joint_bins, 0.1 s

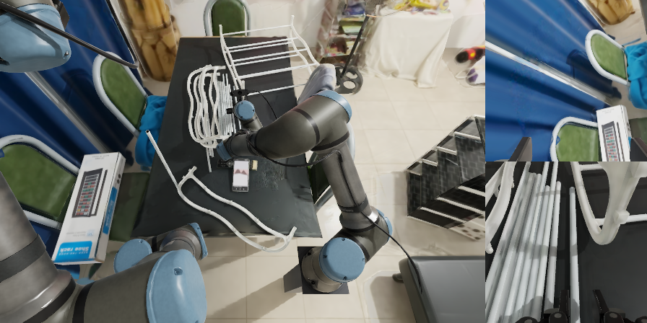R joints -52 -136 -95 1 70 23, 761 4 36, 70 9 -71, 13 -99 0, 24. L joints -69 -66 -68 -89 109 39, 349 386 742, 54 53 -65, 1 -78 -62, 88. Camera -117 -17 972, 52 0 -86, 0 -100 0

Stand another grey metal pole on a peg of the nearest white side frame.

128 127 128 129 128 128 71 128 128 128 128 128 128 255
